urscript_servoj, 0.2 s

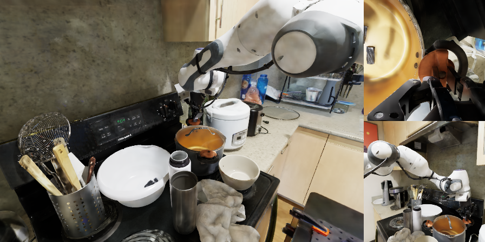R joints 10 39 -31 -89 22 136 92, 727 -202 168, 17 -6 -98, 84 -51 18, 13. Camera 205 443 542, 62 -66 -42, -73 -68 -2
servoj([0.1725, 0.6750, -0.5362, -1.5595, 0.3887, 2.3724, 1.6063])
rq_move(213)

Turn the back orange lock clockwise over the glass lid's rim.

servoj([0.2059, 0.6874, -0.5739, -1.5526, 0.3836, 2.3524, 1.7529])
rq_move(255)
